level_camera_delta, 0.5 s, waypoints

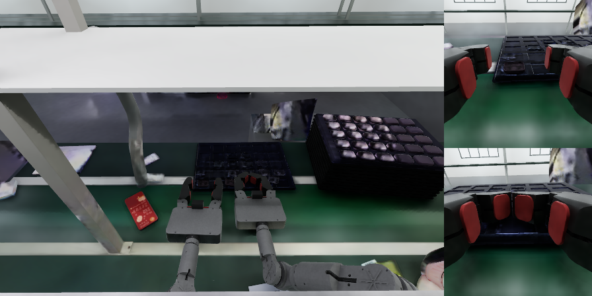R 128 758 643, -2 20 98, 100 2 1, 2. L -84 732 576, 4 24 97, 100 4 -5, 106. Base. Camera 1529, 0 68 74, 100 1 0

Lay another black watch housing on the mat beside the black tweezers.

R503463498501500499498 L500500500500500500499 B500500500
